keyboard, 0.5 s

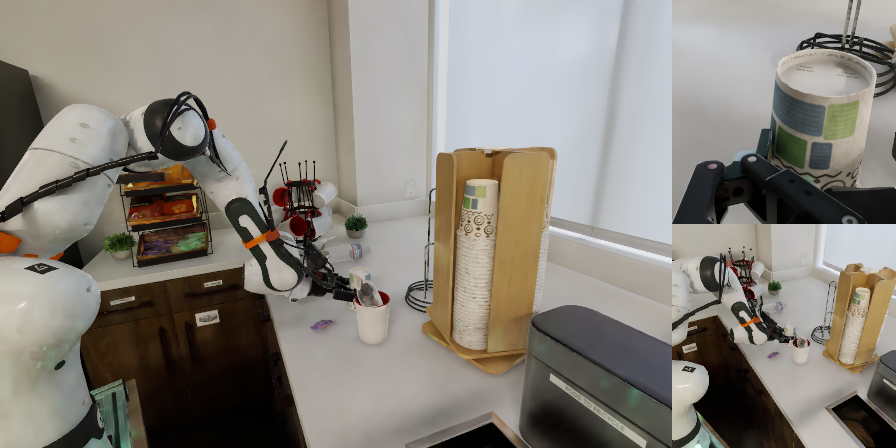R 43 459 907, 90 31 32, 33 0 -94, 88. Camera 521, -2 27 96, 100 6 0

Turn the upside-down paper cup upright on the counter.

> d4 f2 w2
